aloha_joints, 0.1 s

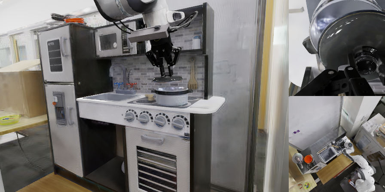R joints -29 29 17 -103 -6 151 -12, 721 -164 122, 36 -1 -93, -1 100 -1, 31. Camera 114 -472 145, 81 56 -16, 56 -83 -4
[-0.507, 0.504, 0.290, -1.801, -0.103, 2.628, -0.212, 0.35]

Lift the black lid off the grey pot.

[-0.406, 0.424, 0.280, -1.925, -0.122, 2.658, -0.073, 0.00]
